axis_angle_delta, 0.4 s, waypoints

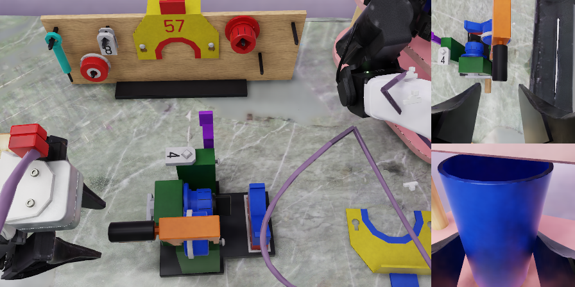R 570 -341 251, 70 -69 20, -70 -71 2, 76. L 142 118 310, 9 -81 -57, -99 -5 -9, 49. Camera 5 -10 706, 51 1 -86, 1 -100 -1

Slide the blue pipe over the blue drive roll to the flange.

right position: -0.9 1.9 0.9; rotation: 0.05 -0.23 0.97 6.5; gripper: 6.4
left position: 0.0 0.0 0.0; rotation: -0.20 -0.27 0.94 0.7; gripper: 4.8
